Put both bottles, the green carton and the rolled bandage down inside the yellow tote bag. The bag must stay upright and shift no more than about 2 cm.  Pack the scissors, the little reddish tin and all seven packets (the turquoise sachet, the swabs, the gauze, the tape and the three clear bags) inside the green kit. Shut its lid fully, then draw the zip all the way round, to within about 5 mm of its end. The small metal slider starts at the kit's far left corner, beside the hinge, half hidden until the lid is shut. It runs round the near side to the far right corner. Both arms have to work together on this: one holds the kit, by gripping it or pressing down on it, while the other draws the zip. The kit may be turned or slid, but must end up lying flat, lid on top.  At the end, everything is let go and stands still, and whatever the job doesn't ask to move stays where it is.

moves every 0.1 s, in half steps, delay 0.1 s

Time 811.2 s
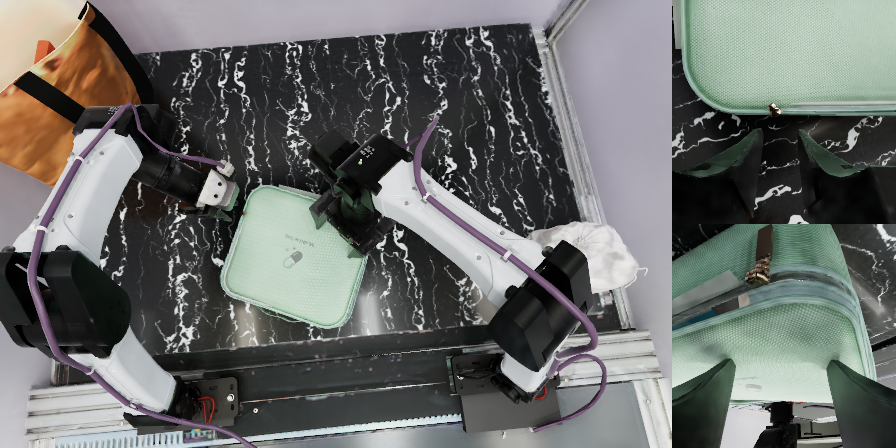C577 R498667285490599492573501432075 L450666297569569478472497404029

R557596492492506461500 L495504508
R557596492492506461500 L496500504
R557596492492504461500 L496498502
R555596491492504461500 L496498498
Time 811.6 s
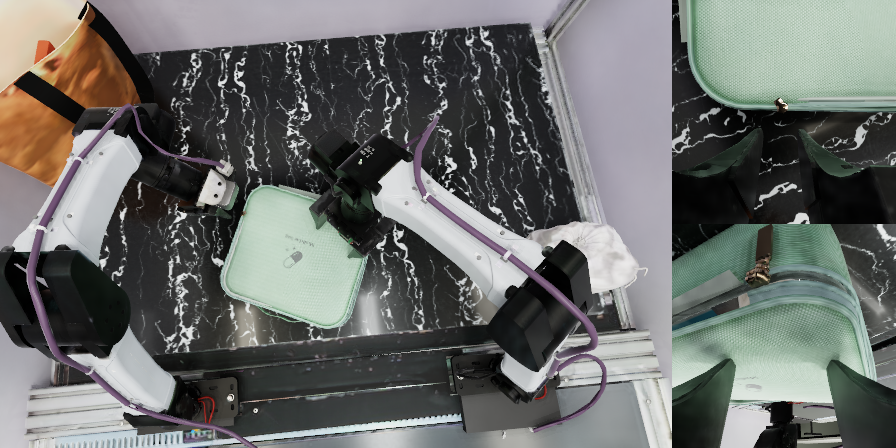C577 R498667285490599492573501432075 L449667298569570480472500404029

R555596491494504461500
R555596493494504461500
R555596493494506461500
R557596492492506461500
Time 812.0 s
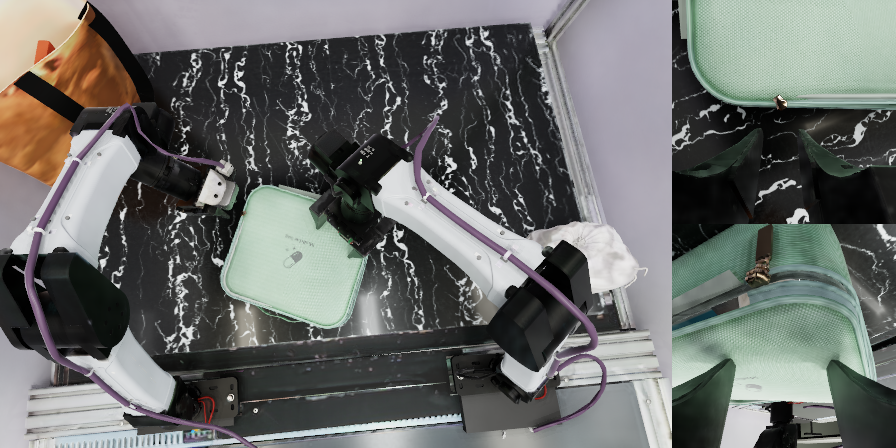C577 R498667285490599492573501432075 L449667298568571480473499404029

R557596492492506461500
R557596492492506461500 L508508497500496500500
R555596493494506461500 L515516495500494500500
R555596491494504461500 L519518494500492498500
R555596491494506461500 L516512504502494498500
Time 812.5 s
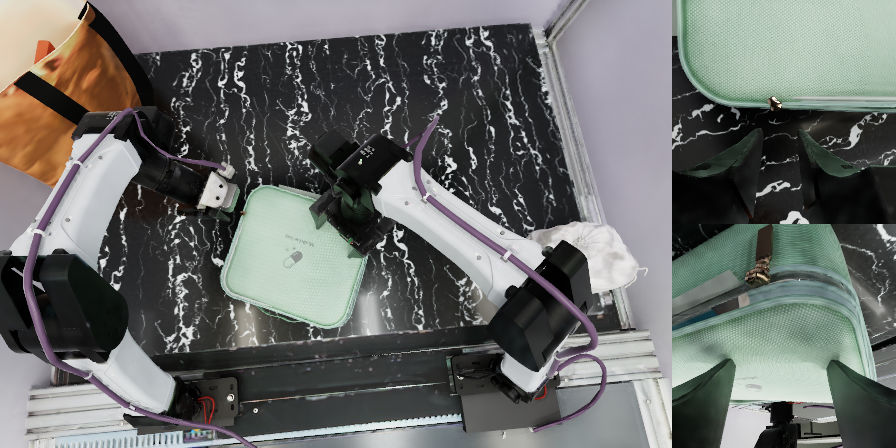C577 R498667285490599492573501432075 L449668297568571481475498403029

R557596492492506461500 L520510506504494498500
R557596492492506461500 L521510506504494496500
R557596492492506461500 L524512502502494496500
R557596492492506461500 L526510505502494496500
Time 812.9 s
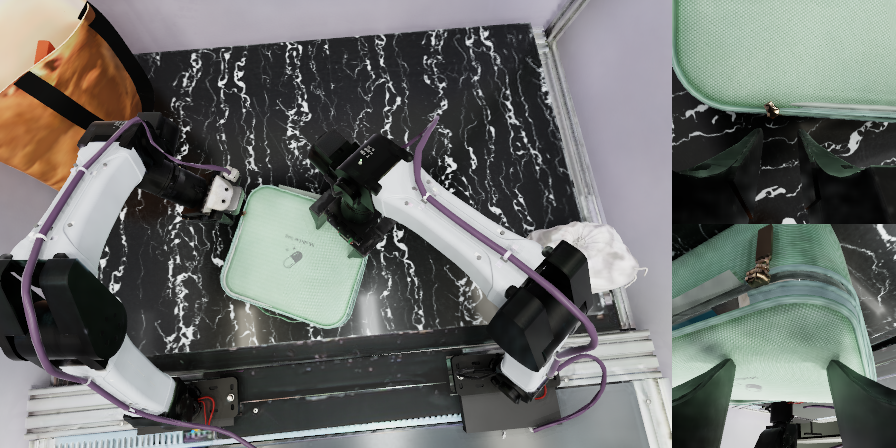C577 R498667285490599492573501432075 L450670296567572483478497402029

R557596492492506461500 L523508506503494494500
R555596491492504461500 L521504506503496494500
R555596491494504461500 L517500508503496494500
R555596491494504461500 L517496508505498494500
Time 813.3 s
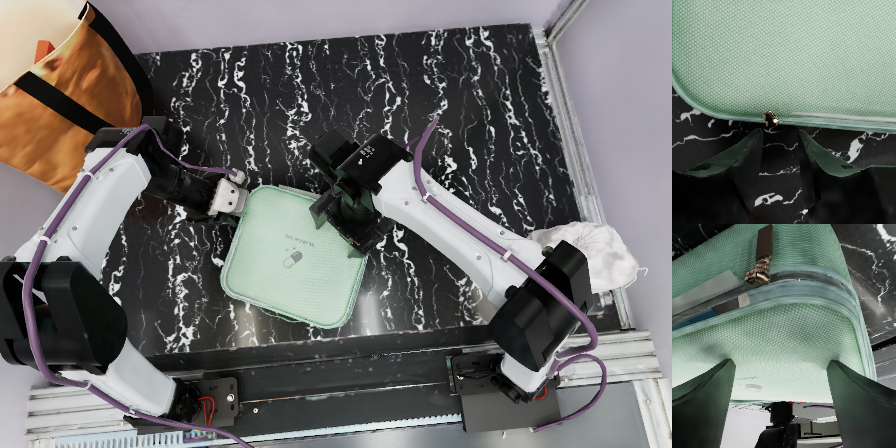C577 R498667285490599492573501432075 L451672296567573484480497402029

R555596493494506461500 L518496504503500492500
R557596492492506461500 L518494504503500492478
R557596492492506461500 L516496504503502492478
R557596492492506461500 L516496504503500494485
